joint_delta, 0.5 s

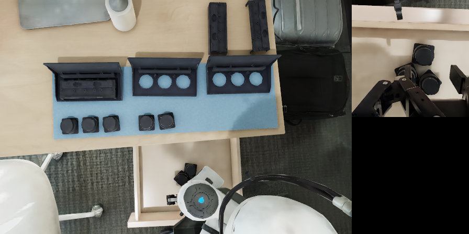R joints 11 56 4 -133 -32 180 57, 325 168 -138, -18 3 -98, 17 99 0, 57. Camera 525 199 793, 6 -6 -100, -24 -97 4

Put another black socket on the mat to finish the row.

R525580481555504531505499
